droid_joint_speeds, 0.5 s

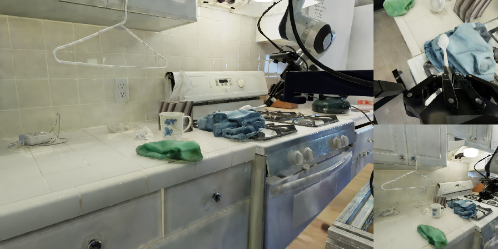R joints -3 15 -40 -129 59 118 42, 461 -232 131, 37 52 -77, 83 -56 1, 8. Camera -28 669 249, 71 -67 -20, -69 -73 0

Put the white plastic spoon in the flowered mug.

[0.02, 0.01, -0.02, 0.00, 0.01, -0.01, 0.00, 1.00]
